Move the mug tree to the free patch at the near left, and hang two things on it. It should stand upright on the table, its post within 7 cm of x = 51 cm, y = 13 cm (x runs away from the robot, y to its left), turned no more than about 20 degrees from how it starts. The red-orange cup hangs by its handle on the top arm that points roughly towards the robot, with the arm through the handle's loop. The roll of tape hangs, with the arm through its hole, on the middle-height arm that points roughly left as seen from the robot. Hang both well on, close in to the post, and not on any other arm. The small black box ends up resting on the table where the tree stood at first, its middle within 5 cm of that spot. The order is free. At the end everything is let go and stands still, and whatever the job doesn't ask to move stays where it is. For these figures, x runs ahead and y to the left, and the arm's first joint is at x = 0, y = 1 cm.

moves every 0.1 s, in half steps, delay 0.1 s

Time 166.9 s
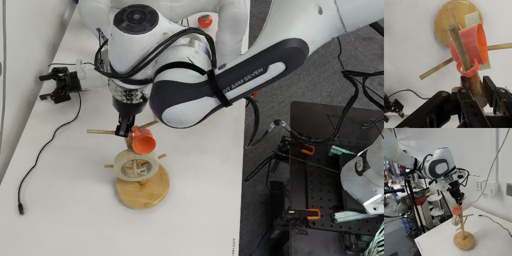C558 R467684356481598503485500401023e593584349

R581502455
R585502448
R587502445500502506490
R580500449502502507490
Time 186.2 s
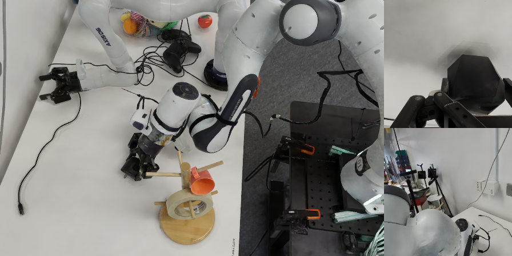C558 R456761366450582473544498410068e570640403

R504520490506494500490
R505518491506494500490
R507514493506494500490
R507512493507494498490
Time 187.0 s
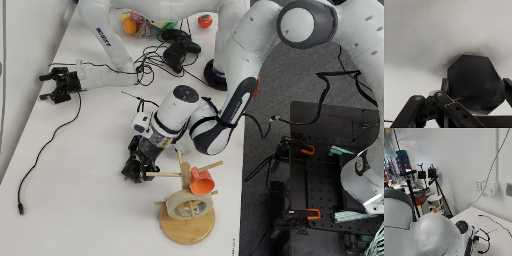C558 R457764365450582473547499412068e569642403

hold
R504500504
R506500505
R506498505
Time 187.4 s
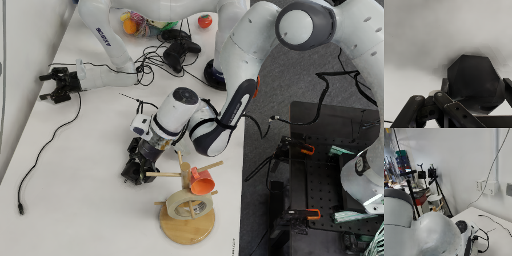C558 R456764364450582473548500412068e569642402

R506498505
R506498503
R504498501
R504498498
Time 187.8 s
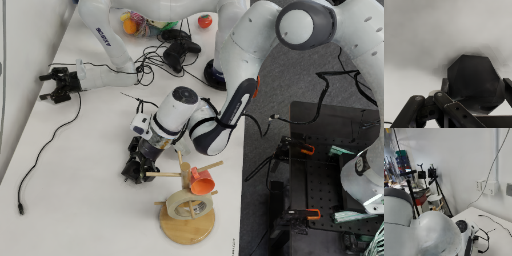C558 R456764366451583474547500412068e569642402

R504498496
R504498496
R504500496
R503500497
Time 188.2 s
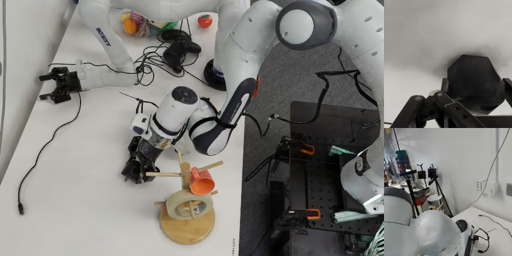C558 R457764365451583474547500412068e569642402

hold
hold
R501500499499500501520
R501498499499500501520
R501498499499500501520
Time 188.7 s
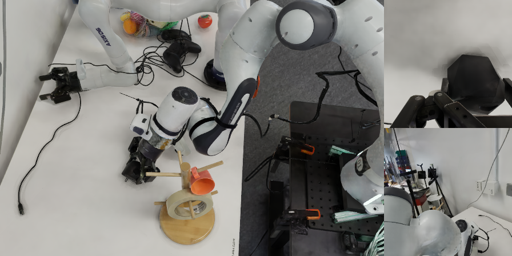C558 R457764365451583474547500412074e569641402

R500498500499500501513
hold
hold
hold
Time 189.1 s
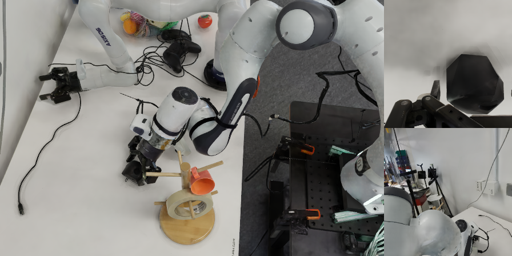C558 R457764365451583474547500412087e569641402

hold
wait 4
R504494501
R509488503
R519470509
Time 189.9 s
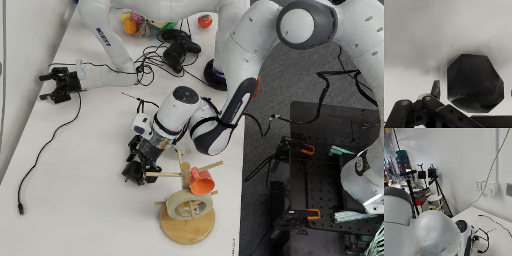C558 R457763365451583474547500412087e570640402

R527452515
R533432517
R540420518
R537428516
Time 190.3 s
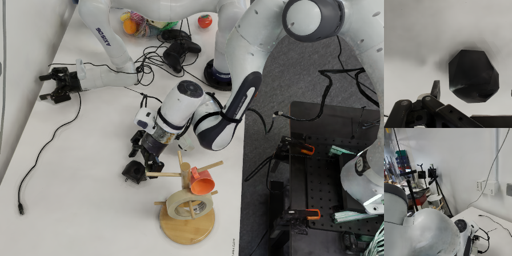C558 R460756368449582473546499411087e573636404

R536442512
R526466505504496496500
R517484499504496496500
R510494498504496496500
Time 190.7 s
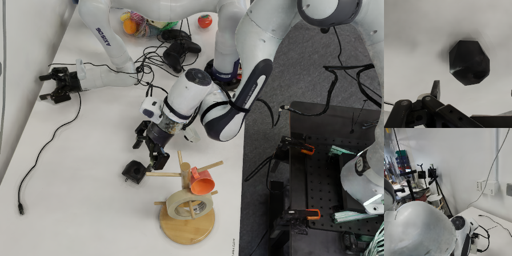C558 R464749369449582473546499411087e578630406

R504498498504496496500
R499498501504498496500
R497496503
R496494504
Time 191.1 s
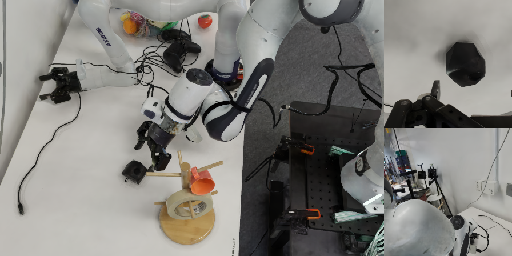C558 R465749368450583473546499411087e579629406

R496496504
R497498503
hold
hold
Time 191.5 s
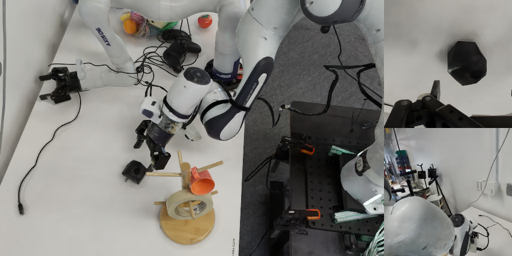C558 R464749369451583474547500412087e579628406

hold
hold
hold
hold
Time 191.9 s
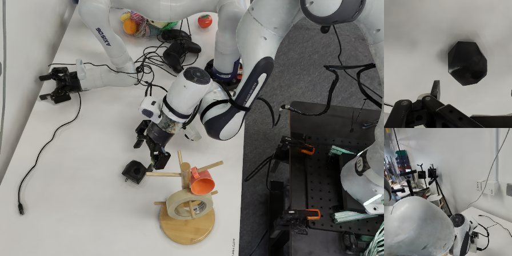C558 R464749369451583474547500411087e579628406

hold
hold
hold
hold
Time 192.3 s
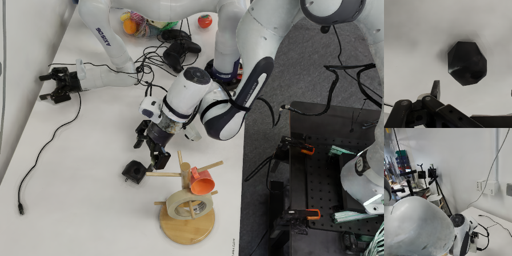C558 R464749369451583474547500412087e579628406

hold
hold
hold
hold
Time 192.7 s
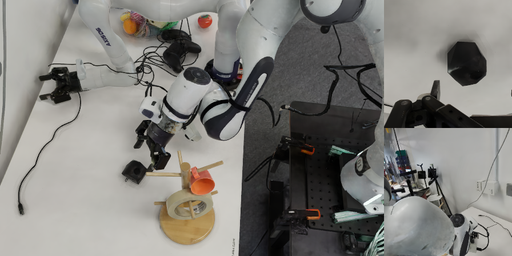C558 R465749369451583474547500412087e579628406

done
